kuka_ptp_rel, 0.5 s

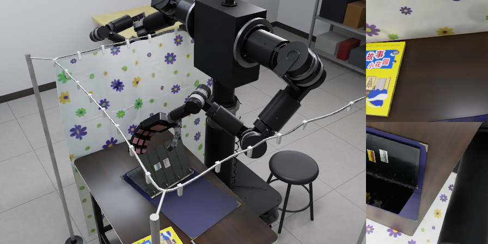R joints 126 -34 48 78 -88 135 151, 171 -556 351, -1 -2 -100, -66 75 -1, 117, tips -37 85 167, 68 210 227, 66 238 202, 64 257 169. L joints 48 96 134 89 143 71 53, 425 79 266, -34 -2 -94, -89 33 32, 117, tips -32 -93 162, 57 -218 211, 49 -244 186, 44 -261 153. Camera 1128 1295 1386, -46 -68 -56, -83 56 0

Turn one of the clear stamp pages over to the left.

L: PTP_REL {A1 -1.41, A2 -1.28, A3 -1.63, A4 3.12, A5 -1.59, A6 5.61, A7 -0.64}
L: GRIP(117.0)
